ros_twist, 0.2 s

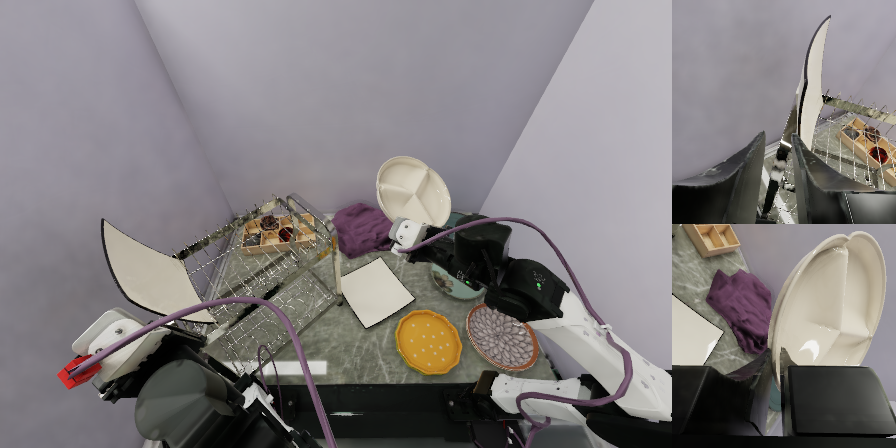R 278 -88 438, 80 53 -27, 50 -36 78, 9. L 28 361 504, 52 85 4, 84 -52 15, 28. Camera -101 72 880, 67 2 -74, 0 -100 -3

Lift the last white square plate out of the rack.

right_twist: {linear: {x: 0.114, y: -0.134, z: -0.202}, angular: {x: -0.02, y: 0.53, z: -0.99}}
right_gripper: {position: 0.000}
left_twist: {linear: {x: 0.000, y: 0.003, z: 0.002}, angular: {x: 0.02, y: 0.00, z: 0.01}}
left_gripper: {position: 0.028}
